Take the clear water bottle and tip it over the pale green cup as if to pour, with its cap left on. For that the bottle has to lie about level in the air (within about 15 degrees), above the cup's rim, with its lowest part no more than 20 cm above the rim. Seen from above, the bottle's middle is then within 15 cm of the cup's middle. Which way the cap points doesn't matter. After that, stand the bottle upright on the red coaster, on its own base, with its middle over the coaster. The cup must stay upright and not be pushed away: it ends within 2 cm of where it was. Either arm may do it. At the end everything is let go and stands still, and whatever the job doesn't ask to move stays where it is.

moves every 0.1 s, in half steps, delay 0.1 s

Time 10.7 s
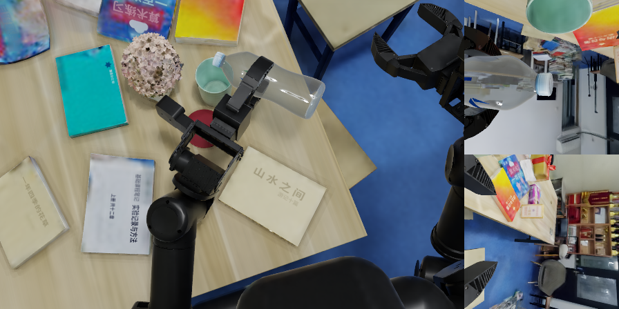C577 R569688358449525582585499553094e597718243 L519706343554510583504401510063e471721211

hold
hold
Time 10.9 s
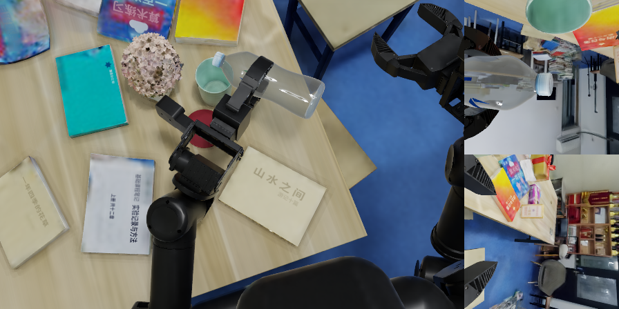C577 R569688358449525582585499553094e597718243 L519706343554510584503401510063e471721211

L498500493503498510490
L498500484506496517490
L500498472509496527490
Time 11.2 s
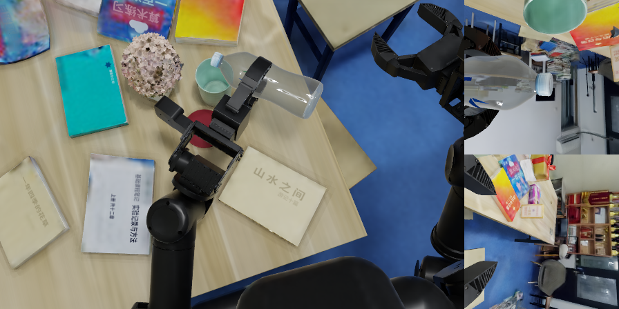C577 R569688358449525582585499553094e597718243 L518706343552511584508401509063e470721210

L500500466509496533490e442500478
L499498465510496534490e430496481
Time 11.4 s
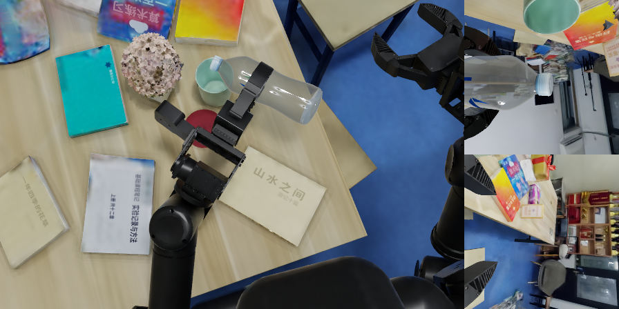C577 R569688358449525582585499553094e597718243 L517707340549514586518402506063e468721208

L501496464512498537490
L500494468512498535490
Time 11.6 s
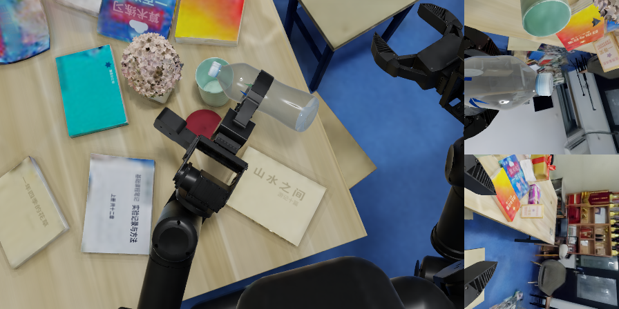C577 R569688358449525582585499553094e597718243 L516707337545517587531405503063e461721206

L494496470512496535490
L492500471510494534490e450490489
